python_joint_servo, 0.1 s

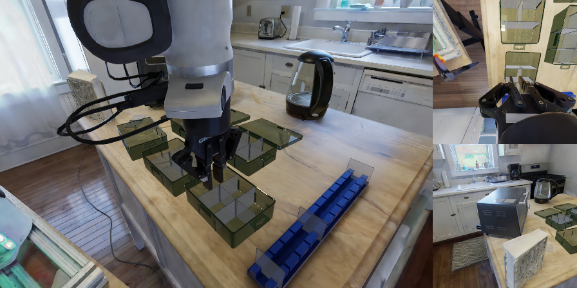R joints -56 -1 1 -145 3 145 51, 272 -381 102, 4 -2 -100, 95 -31 4, 22. Camera 9 -560 384, 71 45 -54, 52 -85 -4
arm.servo_j([-0.970, -0.014, 0.010, -2.524, 0.058, 2.530, 0.895])
arm.gripper.move(0.022)

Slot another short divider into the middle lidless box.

arm.servo_j([-1.016, 0.065, -0.033, -2.421, 0.033, 2.482, 0.812])
